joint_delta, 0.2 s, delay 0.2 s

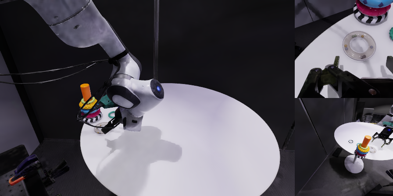R joints -15 36 8 -117 44 123 33, 506 74 48, -19 68 -71, 96 27 0, 87. Camera 205 -498 539, 59 64 -49, 72 -69 -2

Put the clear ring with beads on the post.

R498521501520488500496501
